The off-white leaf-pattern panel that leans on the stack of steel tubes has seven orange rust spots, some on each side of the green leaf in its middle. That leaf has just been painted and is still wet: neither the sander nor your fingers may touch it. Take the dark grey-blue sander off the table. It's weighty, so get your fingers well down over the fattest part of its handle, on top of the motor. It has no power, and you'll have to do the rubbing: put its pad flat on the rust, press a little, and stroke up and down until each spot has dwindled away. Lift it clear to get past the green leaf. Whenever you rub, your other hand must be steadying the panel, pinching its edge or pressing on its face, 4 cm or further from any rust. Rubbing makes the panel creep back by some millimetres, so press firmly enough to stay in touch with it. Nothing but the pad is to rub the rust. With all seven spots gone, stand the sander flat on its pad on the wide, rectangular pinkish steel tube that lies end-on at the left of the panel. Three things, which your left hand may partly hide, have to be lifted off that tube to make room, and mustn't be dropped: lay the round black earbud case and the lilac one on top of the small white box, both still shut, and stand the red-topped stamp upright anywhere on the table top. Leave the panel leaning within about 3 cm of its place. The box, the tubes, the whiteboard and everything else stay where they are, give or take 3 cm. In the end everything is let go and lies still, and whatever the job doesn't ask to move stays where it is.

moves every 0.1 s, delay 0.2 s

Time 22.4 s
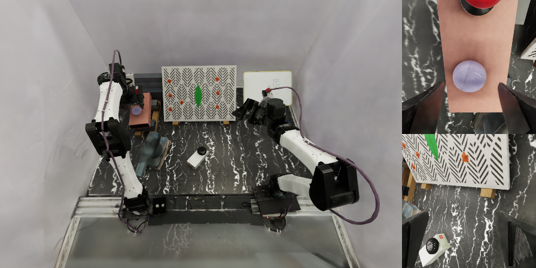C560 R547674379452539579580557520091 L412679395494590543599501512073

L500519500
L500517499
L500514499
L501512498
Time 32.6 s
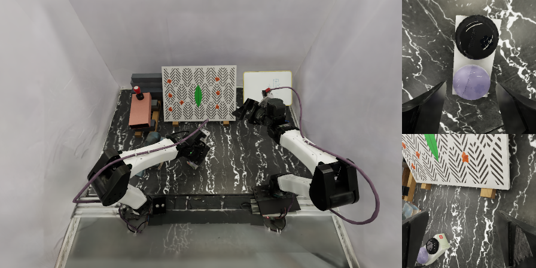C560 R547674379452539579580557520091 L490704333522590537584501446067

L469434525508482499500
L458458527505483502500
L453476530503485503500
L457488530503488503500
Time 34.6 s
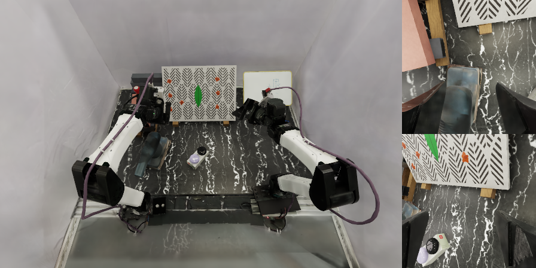C560 R547674379452539579580557520091 L449672370502576565599506490067

L477488538507496498500
L476489537507497498500
L476489536507497498500
L470486542508496498500
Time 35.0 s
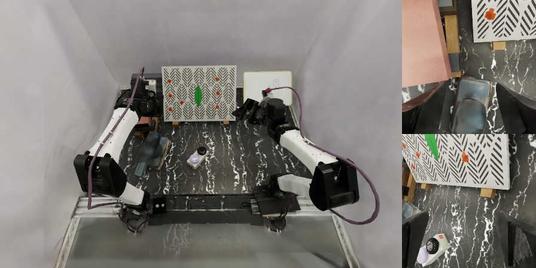C560 R547674379452539579580557520091 L441669379499573568600505496067

L475487538507496499500
L475488537507496499500
L474488537507496499500
L469487542508495498500
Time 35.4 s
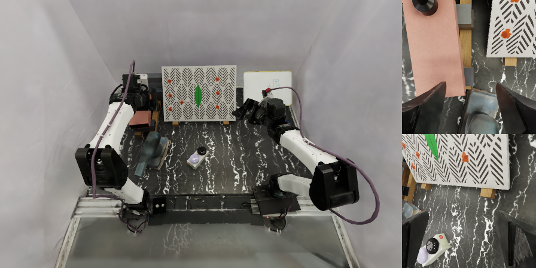C560 R547674379452539579580557520091 L433667387495571571600504503067

L472489536507496498500
L474493536506497499500
L478496535505498499500
L479496536506498499500
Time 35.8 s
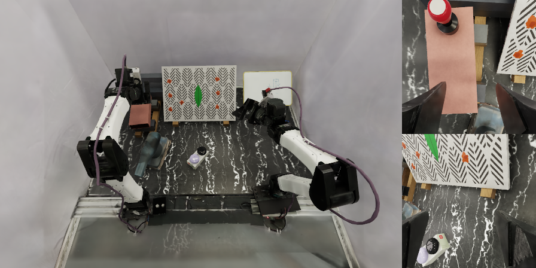C560 R547674379452539579580557520091 L425665395491568573600503509067

L479498533505498499500
L482498528505499499500
L486497525505500499500
L489499523504501499500
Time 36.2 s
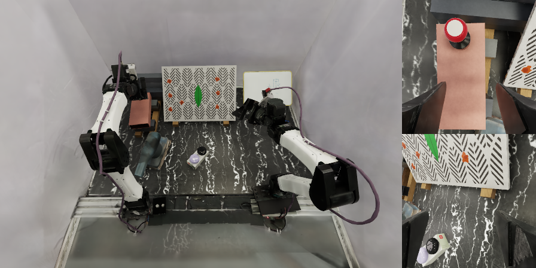C560 R547674379452539579580557520091 L419666403489566574599502513067

L491500521504501500500
L492501520503501500500
L492501519503501500500
L491500519504501500500
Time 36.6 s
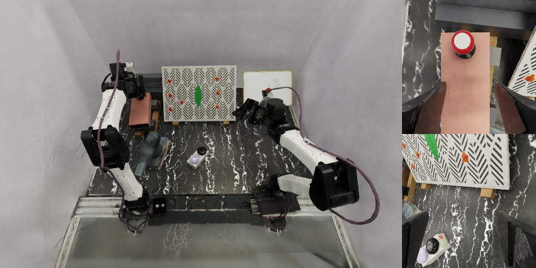C560 R547674379452539579580557520091 L416666407489565575599502514067

L491500518504501500500
L492500515503501500500
L493498514503501500500
L495497513503501500500
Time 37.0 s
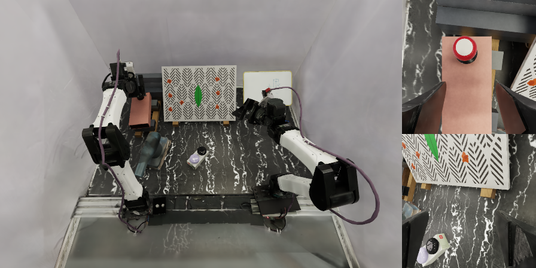C560 R547674379452539579580557520091 L415667409488565575599502514067

L495497511503501499500
L495498510503501499500
L495498510
L496499509
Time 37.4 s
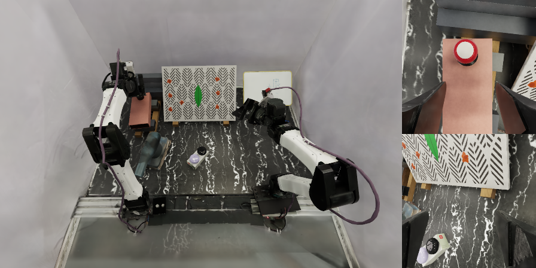C560 R547674379452539579580557520091 L415667410489565575599501514067

L498499507
L500498504
L500498502
L500498500
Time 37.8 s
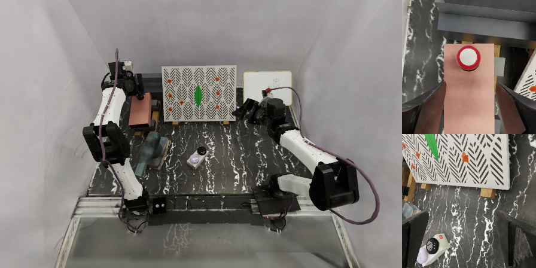C560 R547674379452539579580557520091 L414668412489564576599500513067

hold
hold
hold
L498508507
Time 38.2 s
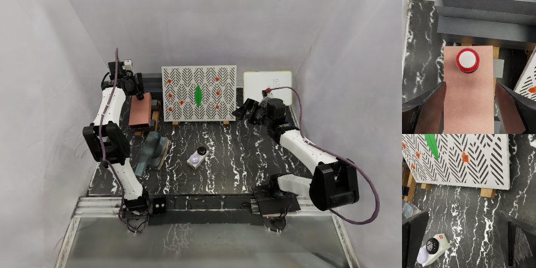C560 R547674379452539579580557520091 L414667413490563577599500513067

L497516515
L496522521
L495525523
L496520520
L497511518
L498502512502500501460
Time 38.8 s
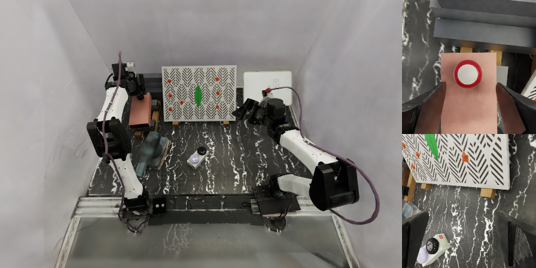C560 R547674379452539579580557520091 L413674418490564576599500513067

L498497507502500501460
L499497503501500501460
L500498502501500500467
L500498502501500500468
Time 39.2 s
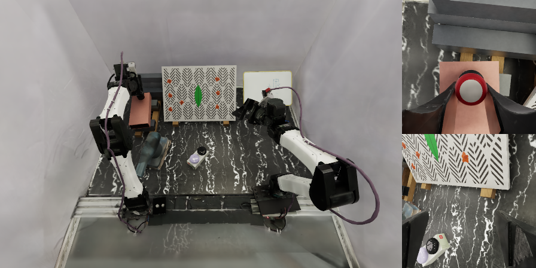C560 R547674379452539579580557520091 L412676421490564576599501513033

L500498502501500500468
L500487498
L500476495
L497475480
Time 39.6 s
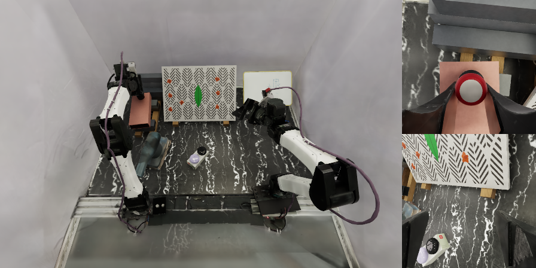C560 R547674379452539579580557520091 L412676422490564577599501513033

L495480464
L493487449
L492485443
L493482445
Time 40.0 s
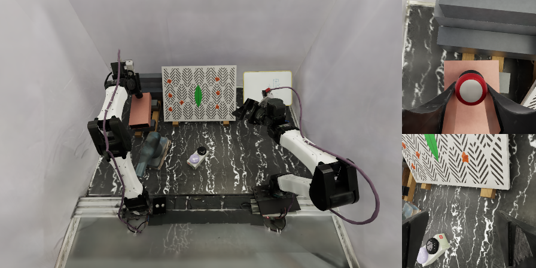C560 R547674379452539579580557520091 L411673418490563577599501513033

L495485448
L497490462
L497493463
L497495461
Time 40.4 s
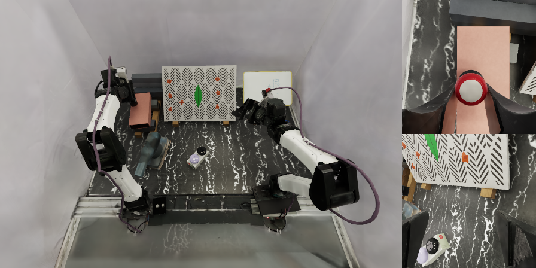C560 R547674379452539579580557520091 L407670402489564576599501514033

L496498452
L497495461
L497491462
L498494461
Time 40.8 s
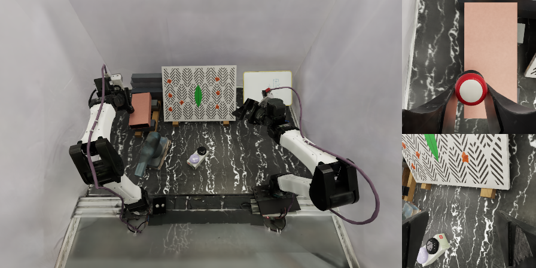C560 R547674379452539579580557520091 L405670390489565576599500514033

L498501452
L498501460
L499501459
L501505457498503499490
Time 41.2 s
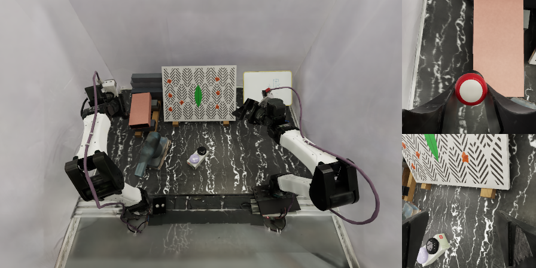C560 R547674379452539579580557520091 L402667380488562577599501515033

L500511449497502498490
L502510457497502498490
L505521463497503498490
L507534468496504498490
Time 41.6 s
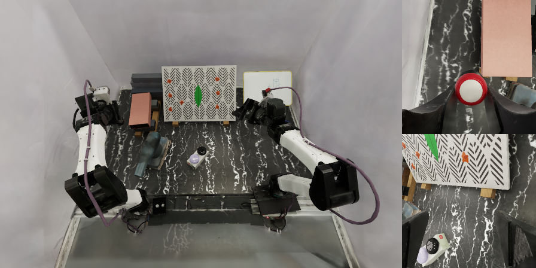C560 R547674379452539579580557520091 L398666369486561578599502516033

L506547467496503497490
L504550476498503498490
L504546488
L505544498503503501490
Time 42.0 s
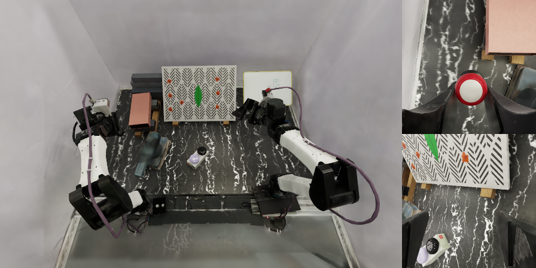C560 R547674379452539579580557520091 L398675358488564576599500516033

L505532501503503501490
L503531503503502501490
L502530503503502501490
L503535502
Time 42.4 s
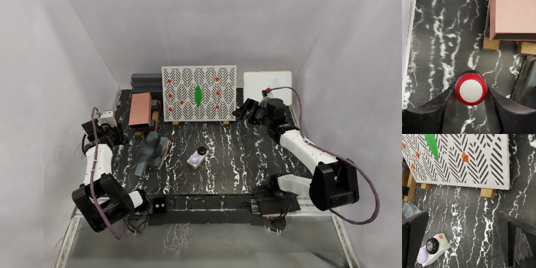C560 R547674379452539579580557520091 L399688356489564576599500515033

L505535499
L504527500
L504517500
L505514500
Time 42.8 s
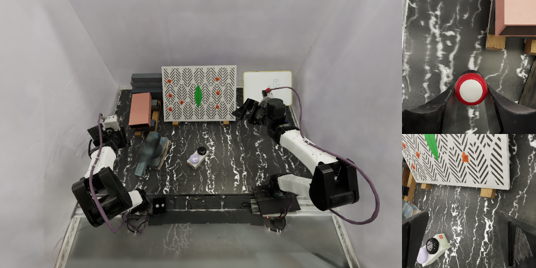C560 R547674379452539579580557520091 L398696356489564576599501514033

L505515498
L507518496
L507520495498501498490
L507519495498501498490
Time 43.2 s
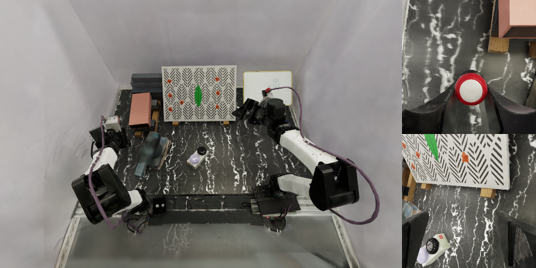C560 R547674379452539579580557520091 L397699358488562578599502514033

L507518496
L507518495
L508516494
L508513494
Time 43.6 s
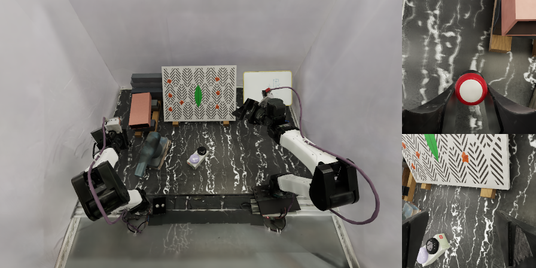C560 R547674379452539579580557520091 L397702358488562578599502514033

L508511494
L508510494
L508510494498501498490
L507509494498501498490
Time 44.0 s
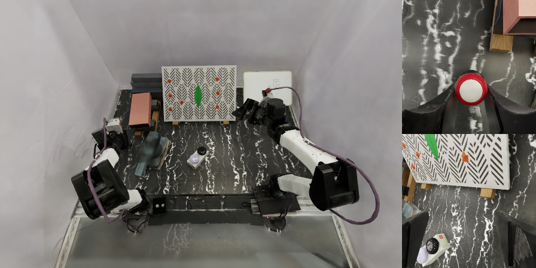C560 R547674379452539579580557520091 L397703358488562578599502514033

L505505496
L503502499
hold
hold
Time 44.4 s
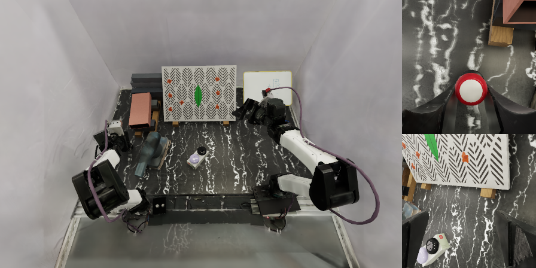C560 R547674379452539579580557520091 L398706356488563576599501514033

hold
R500502504497502502460 L500499501501500499535
R499504507495504505460 L500499500501500499535
R499507514490508509460 L500487500499502500533
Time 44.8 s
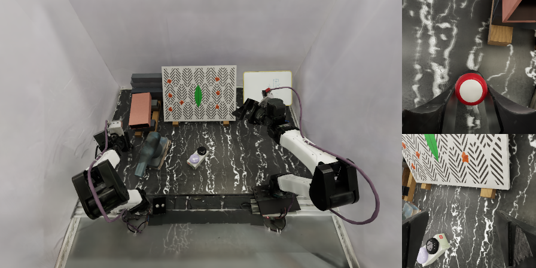C560 R547674379452539579580557520091 L399706356489563577599501514033

R498507521487511513460 L501475499497504500500
R499503524487513514460 L501461499496505500500
R499499523489513514467 L499449500496507501500
R501498521490513513488 L501449497494508500500
